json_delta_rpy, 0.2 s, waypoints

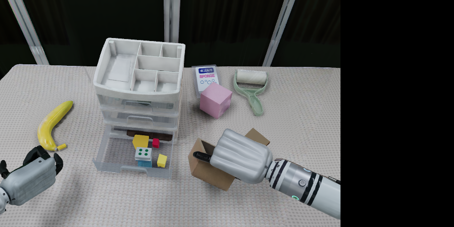R 319 -103 138, 16 32 -94, 27 90 35, 89, tips -22 78 134, -33 150 143, -33 83 87, -45 85 69, -60 80 59. L 331 339 108, 77 50 -40, 40 -86 -32, 100, tips -9 69 141, 5 157 147, 14 81 85, 30 86 76, 47 84 69. Camera -1 -1 714, 63 1 -78, 4 -100 1

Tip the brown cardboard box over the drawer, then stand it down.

{"right": {"position": {"x": -7.6, "y": -14.9, "z": -26.2}, "rotation": {"roll": -9.7, "pitch": -13.3, "yaw": 0.6}, "grip": 0.43, "thumb": {"thumb_x": -0.1, "thumb_y": -0.6, "thumb_z": 0.4}}, "left": {"position": {"x": -0.1, "y": 0.1, "z": 0.0}, "grip": 1.00, "thumb": {"thumb_x": 0.0, "thumb_y": 0.8, "thumb_z": -0.4}, "index": {"index_x": 0.1, "index_y": -0.7, "index_z": 0.2}}}
